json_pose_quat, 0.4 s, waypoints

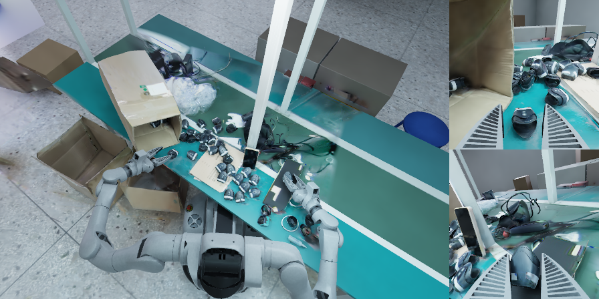R 459 -334 88, 86 35 -38, 27 -93 -25, 49. L 567 356 83, 72 -58 -39, -64 -77 -3, 66. Camera -160 -4 1347, 52 2 -85, 6 -100 2
{"right": {"position": [0.459, -0.334, 0.088], "rotation": [0.179, -0.830, -0.048, -0.526], "gripper": 0.049}, "left": {"position": [0.567, 0.356, 0.083], "rotation": [0.174, 0.783, -0.290, 0.523], "gripper": 0.066}}

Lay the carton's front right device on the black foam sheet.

{"right": {"position": [0.460, -0.333, 0.081], "rotation": [0.177, -0.829, -0.051, -0.528], "gripper": 0.046}, "left": {"position": [0.571, 0.351, 0.068], "rotation": [0.178, 0.781, -0.291, 0.523], "gripper": 0.068}}
